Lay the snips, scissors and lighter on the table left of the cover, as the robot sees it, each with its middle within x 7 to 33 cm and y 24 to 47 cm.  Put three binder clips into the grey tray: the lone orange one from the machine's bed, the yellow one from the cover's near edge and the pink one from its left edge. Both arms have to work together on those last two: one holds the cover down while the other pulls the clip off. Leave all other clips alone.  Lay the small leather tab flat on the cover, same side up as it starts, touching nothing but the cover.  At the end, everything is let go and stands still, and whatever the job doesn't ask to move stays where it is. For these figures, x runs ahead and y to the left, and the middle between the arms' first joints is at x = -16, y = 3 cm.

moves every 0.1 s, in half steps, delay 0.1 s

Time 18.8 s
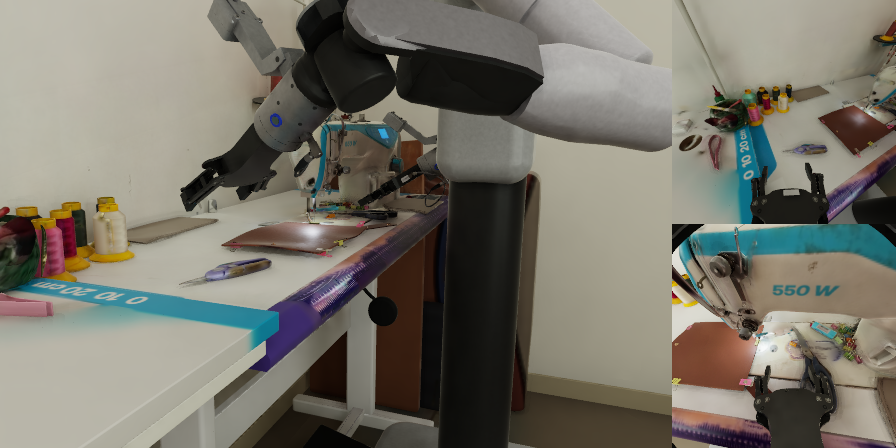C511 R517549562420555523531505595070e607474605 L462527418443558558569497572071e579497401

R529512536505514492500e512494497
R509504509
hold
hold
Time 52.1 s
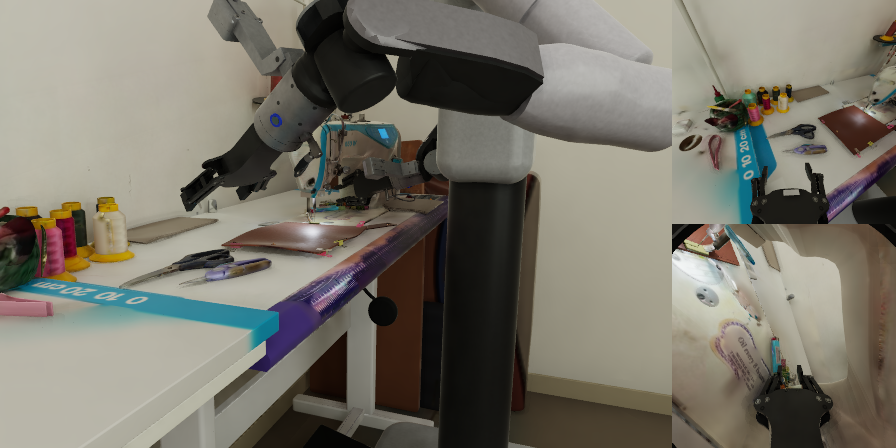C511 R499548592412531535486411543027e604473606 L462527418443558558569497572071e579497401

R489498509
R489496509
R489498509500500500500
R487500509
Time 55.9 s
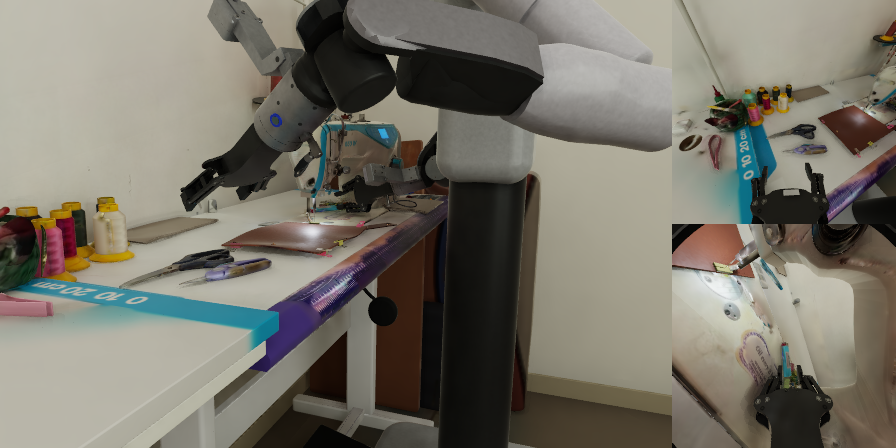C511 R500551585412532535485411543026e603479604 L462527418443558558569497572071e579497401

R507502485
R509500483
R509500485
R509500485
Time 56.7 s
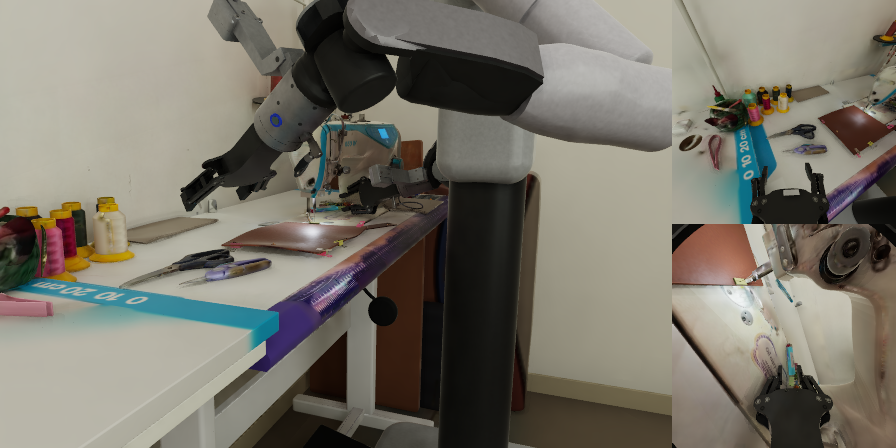C511 R503552580412532535485411543026e604480603 L462527418443558558569497572071e579497401

R507500485
R505492492
R502484496
R502486498
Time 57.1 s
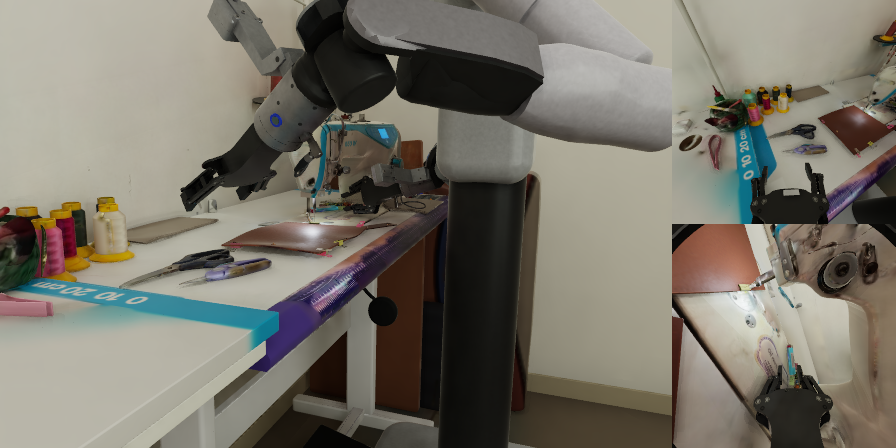C511 R504551578412532535484411543026e604480603 L462527418443558558569497572071e579497401

R502486498
R502482498
R502486500
R500494500
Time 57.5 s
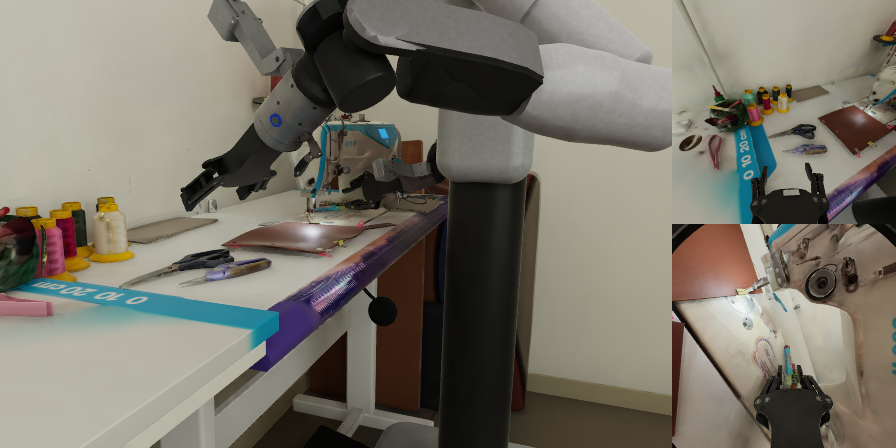C511 R504548578412533535484411543026e605479604 L462527418443558558569497572071e579497401

hold
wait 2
R499496488496498502500e498500500
R501492456480494505500e492500503
R506488417461492511500e484498505
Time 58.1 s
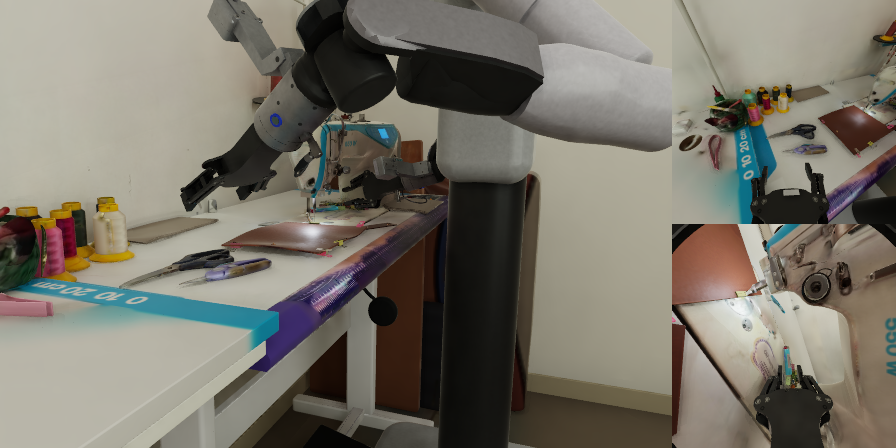C511 R504547575411533533485413546026e604479604 L462527418443558558569497572071e579497401

R512478397447492516500e477498508
R522474392439494515500e471498510
R531470403435500511500e469494510
R538472423436506507500e471492510
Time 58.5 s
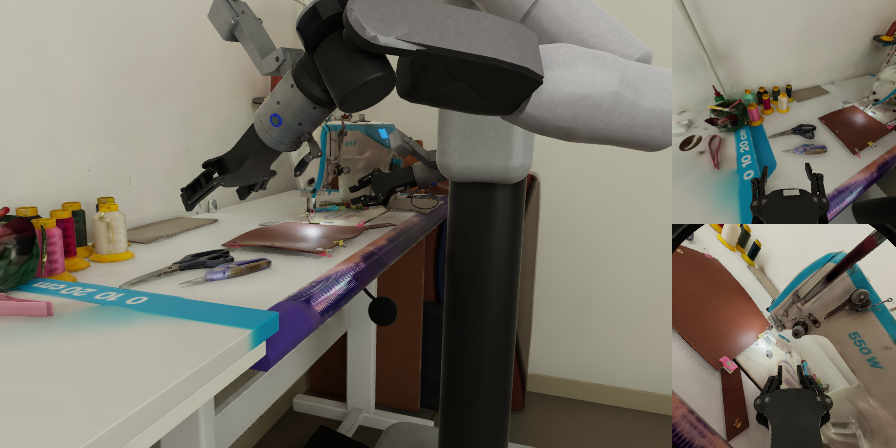C511 R509544556407534517490436576026e600478605 L462527418443558558569497572071e579497401

R538478445446508502500e475492510
R534486465460508499500e478492508
R521490482476506500500e486494505
R506496494490502501500e494498502
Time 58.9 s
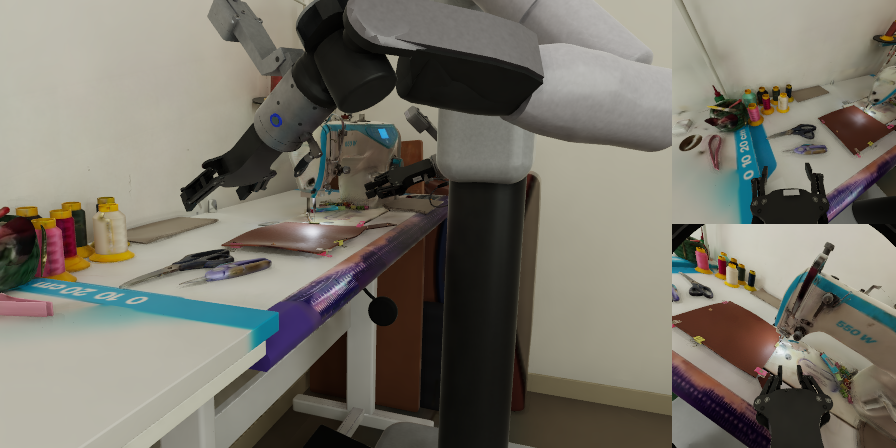C511 R516540546408537510497468595026e596477607 L462527418443558558569497572071e579497401

hold
hold
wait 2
R493502492500498498500e496502500
R476508476502490498500e484510497
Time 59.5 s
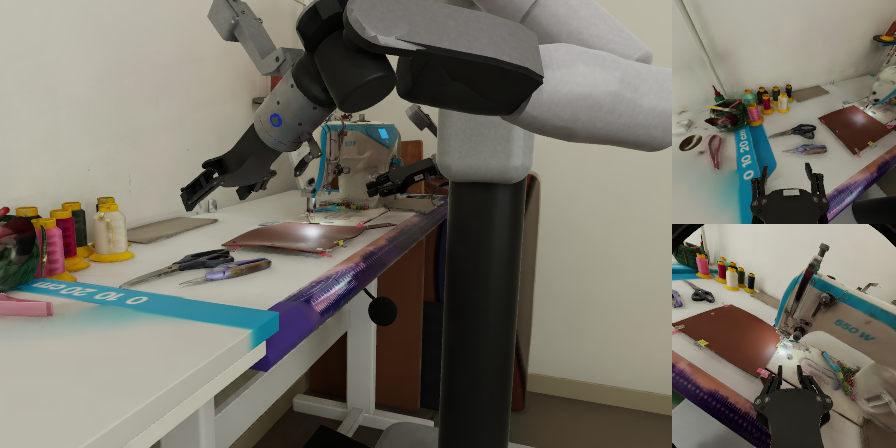C511 R516540545408538509497469595026e595477607 L462527418443558558569497572071e579497401

R450510451504480498500e464520497
R427514431506472498500e443528494
R409512410506464498500e423530490
R400510395510456493500e405524487
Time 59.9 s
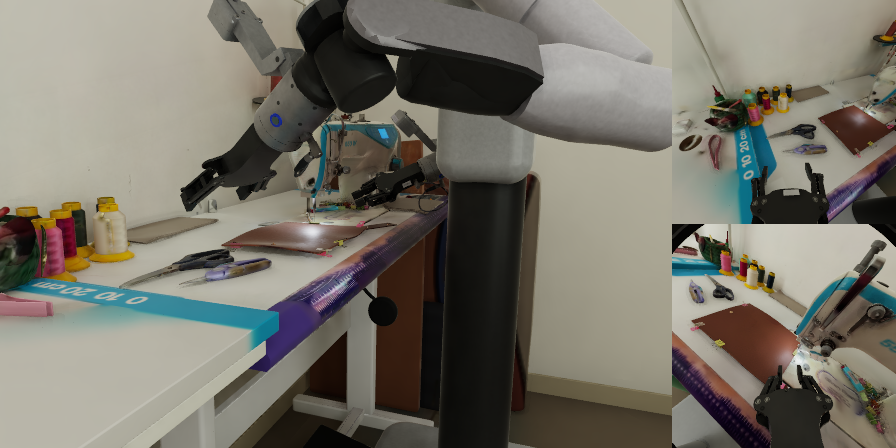C511 R505545531410543492476467591026e584481606 L462527418443558558569497572071e579497401

R397506385513450491500e386514482
R403498383515448491500e374500477
R413494386519448487500e365484470
R430488393525448482500e363466464
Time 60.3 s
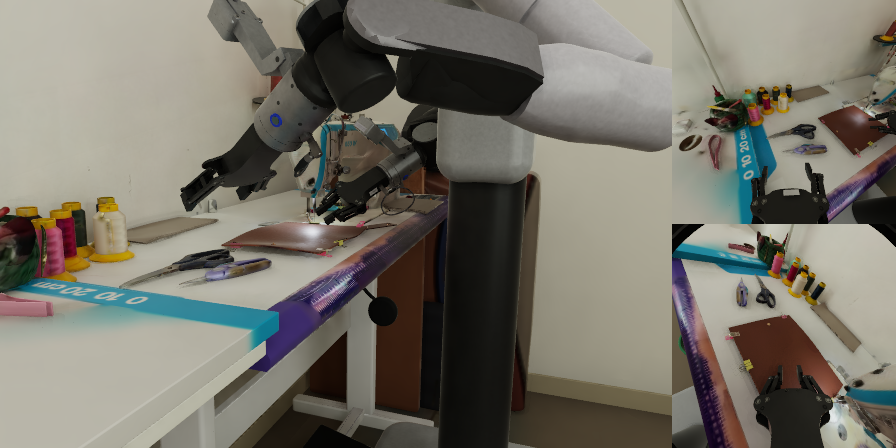C511 R491549510422555468444464575026e565482602 L462527418443558558569497572071e579497401

R447480408527450482500e367448458
R466474424529454480500e378434453
R484474443532460478500e392424450
R495468458531466480500e408420447
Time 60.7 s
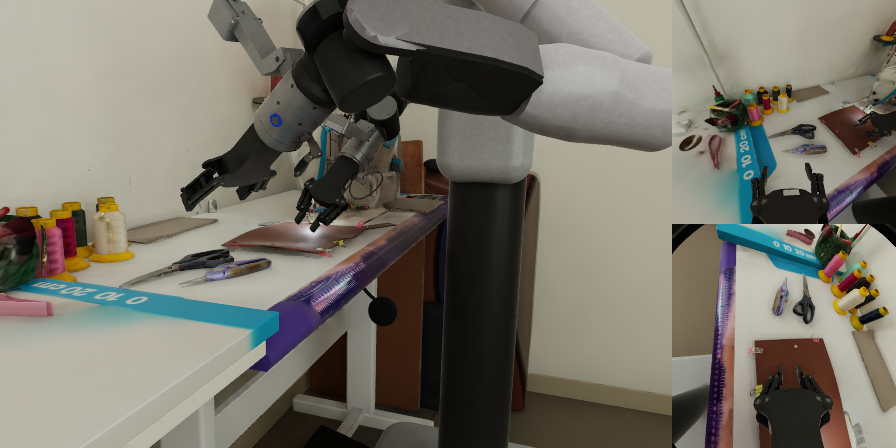C511 R485549492449575458416467543026e540473594 L462527418443558558569497572071e579497401

R502468474529472482500e428422451
R505472488525478484500e447432458
R506476494519484489500e463446467
R500482498512492495500e480466479
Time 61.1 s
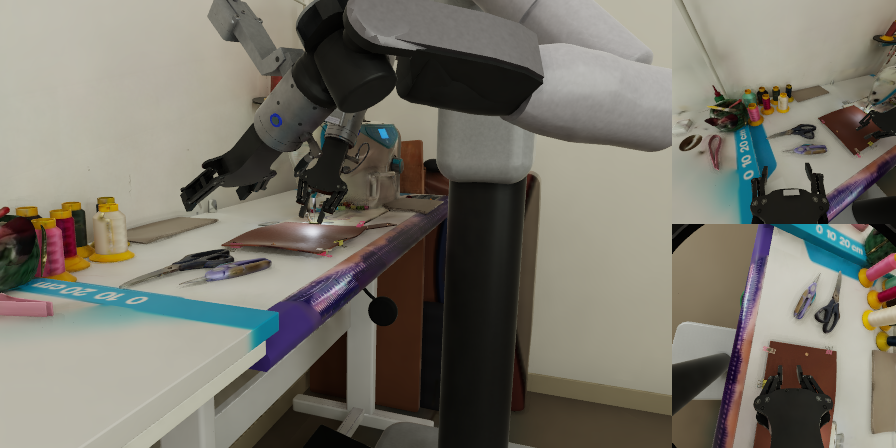C511 R488544488469589466405475521026e526460585 L462527418443558558569497572071e579497401

R496490500e491486493
R496496500
hold
hold
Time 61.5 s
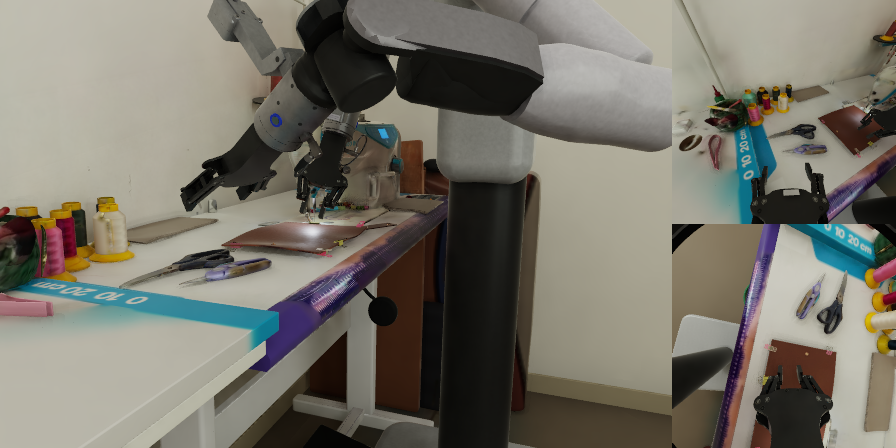C511 R488543488471590468405476518026e524455582 L462527418443558558569497572071e579497401

hold
R493504509502502500500e498498498
R478518530510504493500e494486494
R458534561519508487500e487472485
R435536593525514482500e482458477
R418528616529520482500e482446473
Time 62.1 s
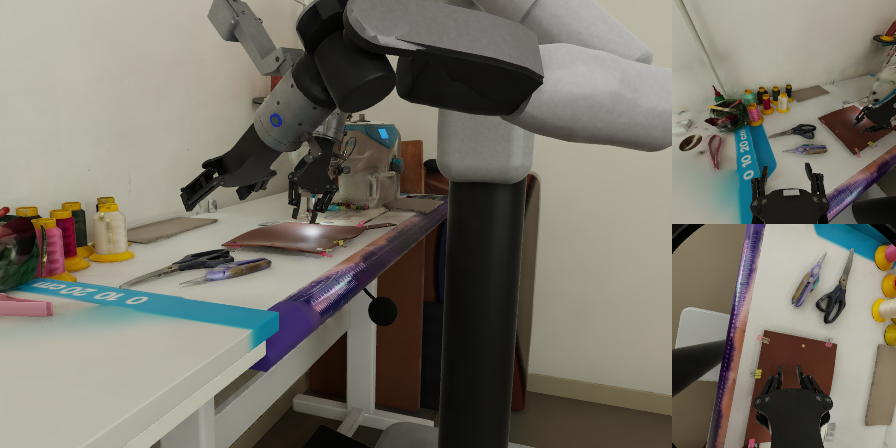C511 R483547496477595477404482519026e522452580 L462527418443558558569497572071e579497401

R401506634529524484500e482438467
R398480638527528484500e483436465
R394454636523532488500e487436463
R400436620520530495500e491440463
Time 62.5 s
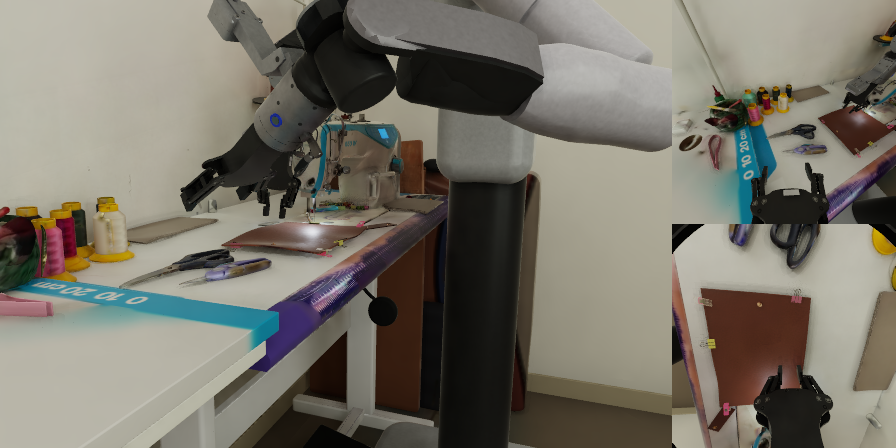C511 R466548521490599497406491534026e519441574 L462527418443558558569497572071e579497401

R413428601516526499500e496448468
R433434573510520499500e498460474
R457454545506514502500e499476484
R481480519502506502500e500488494
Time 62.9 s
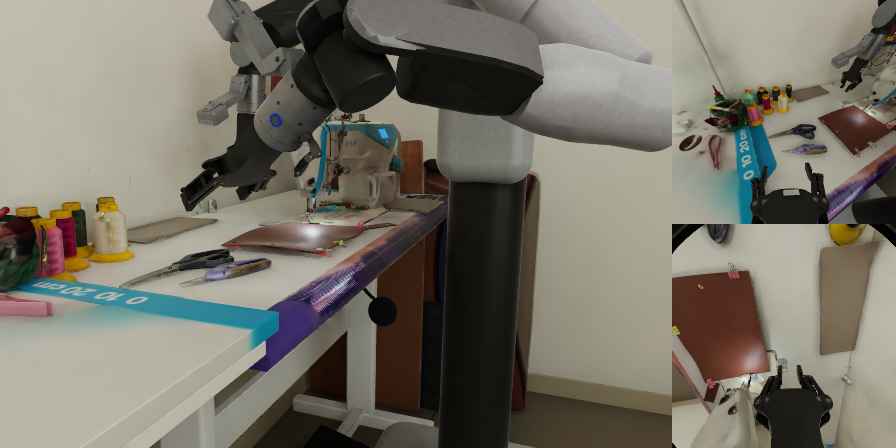C511 R451535538493599507413490548026e518432569 L462527418443558558569497572071e579497401

R498498504
hold
hold
hold
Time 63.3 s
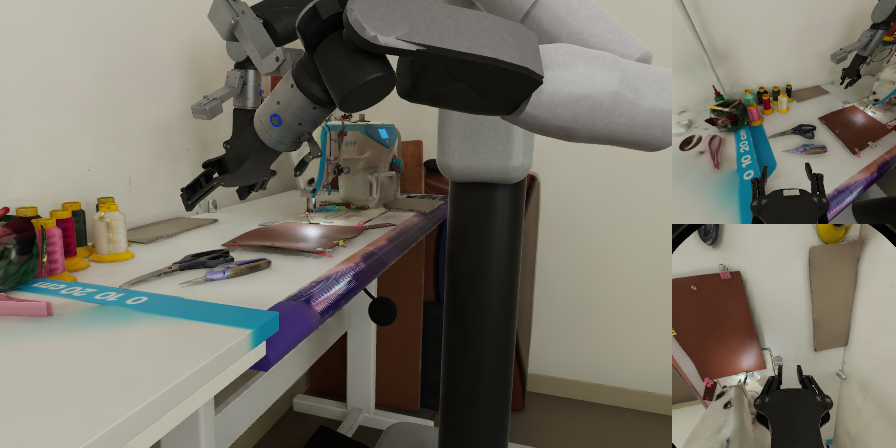C511 R450534540493599508414490549026e518431568 L462527418443558558569497572071e579497401

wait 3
R514514525504506494500e500504502
R548546587510520477500e499518508
R594576658517540459500e497538516
R625586697522554450500e500552522
R634570693524558450500e499556520
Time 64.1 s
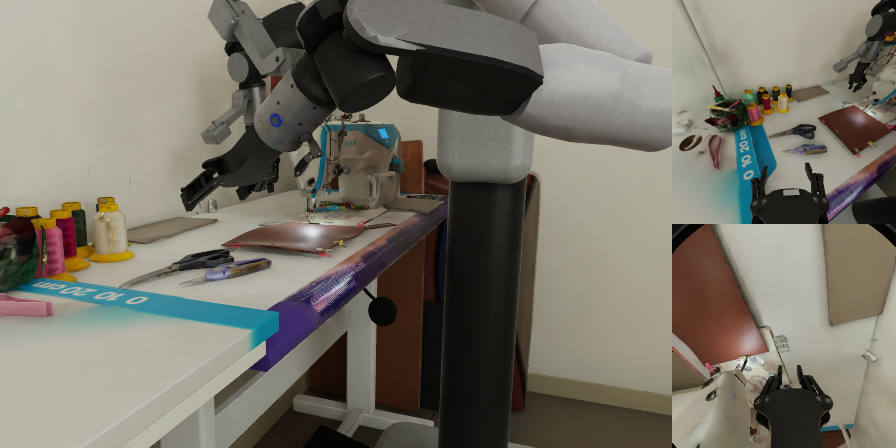C511 R463543560515598515424502565026e518435570 L462527418443558558569497572071e579497401

R620546654521550460500e501548516
R577526597514532477500e503532512
R535514538503514490500e500510500
R509506507e493496486
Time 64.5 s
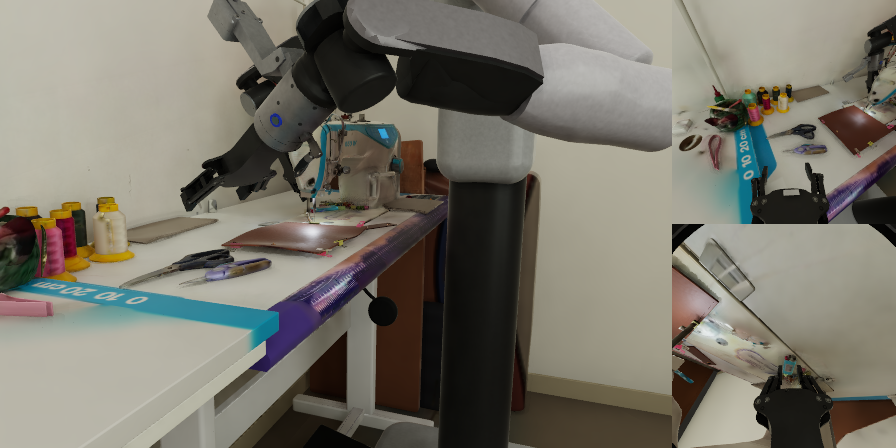C511 R483551586542589518447508584026e519444574 L462527418443558558569497572071e579497401

Re493490484
Re493488484
Re493488484
Re493488484
Re493488484
Re493488484
Re493486484
R502502500500502502512
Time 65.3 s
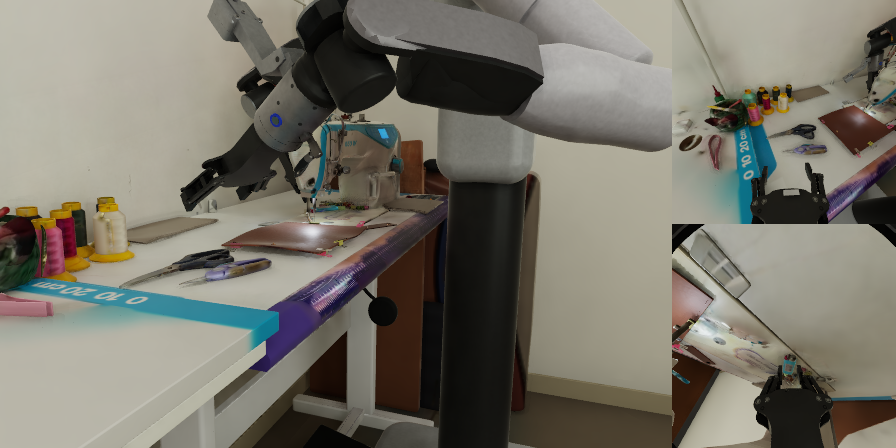C511 R483551587543589517448509585026e519445575 L462527418443558558569497572071e579497401

R506504504500502502512
R510504505500502500508
R506504506
R506504504e512514523
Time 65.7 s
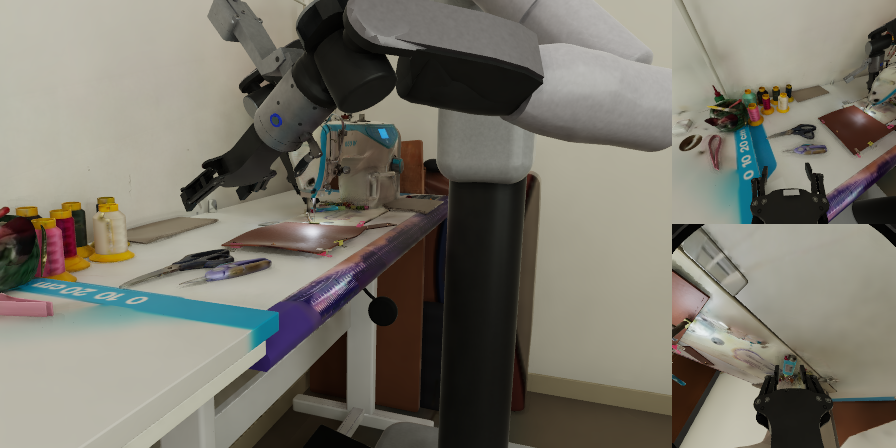C511 R484552588543589517448508585037e520446577 L462527418443558558569497572071e579497401

R508506503e514516525
R510510497
R510508503500502500500
R508506505
